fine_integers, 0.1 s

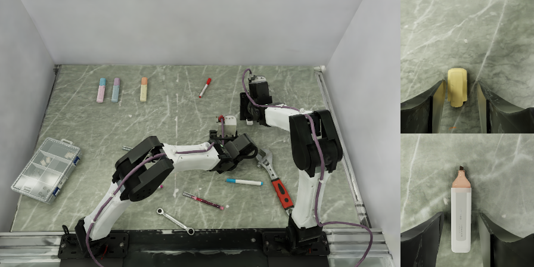R 481 -211 20, 70 2 -72, 3 -100 0, 44. L 334 -91 25, 81 3 -58, 3 -100 -1, 40. Camera -180 15 950, 52 -3 -85, -2 -100 3
48103,-21131,1989,-29005,-392,-11734,4443,33396,-9116,2464,-27779,-311,-14239,3978

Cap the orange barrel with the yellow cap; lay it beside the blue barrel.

48197,-21244,1695,-29064,-306,-11716,4392,33194,-8600,1631,-27685,-356,-14200,4014
